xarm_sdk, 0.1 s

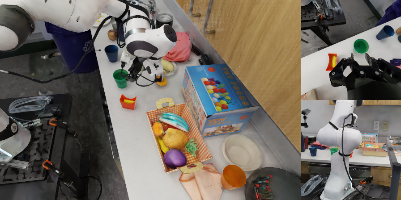R 524 240 113, -47 31 -83, 32 93 17, 51. Camera 539 -469 800, 8 62 -78, 99 -12 0
arm.set_servo_cartesian([523.7, 239.8, 112.9, 168.7, -32.4, 167.4])
arm.set_gripper_position(485)

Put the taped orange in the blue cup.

arm.set_servo_cartesian([561.1, 243.8, 113.9, 172.8, -26.3, 164.3])
arm.set_gripper_position(541)
